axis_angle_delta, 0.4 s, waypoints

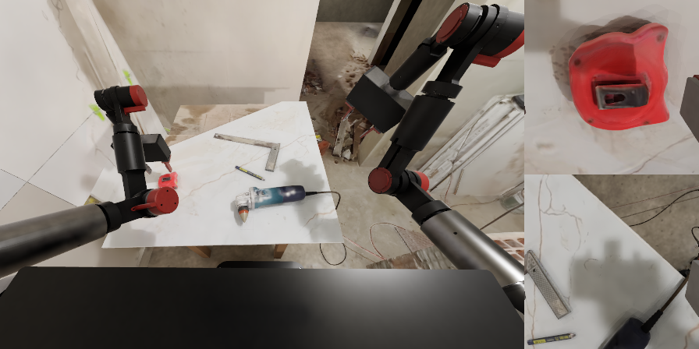R 557 -295 273, 33 3 -94, -72 -64 -27, 70. L 516 393 83, -1 0 -100, 11 -99 0, 70. Base. Head 0 56. Camera 110 -2 643, 57 0 -82, 1 -100 1

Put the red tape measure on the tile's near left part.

right position: 0.0 0.0 0.0; rotation: -0.12 0.87 0.49 0.1
left position: 1.0 -0.4 -2.3; rotation: 0.29 -0.26 0.92 2.3
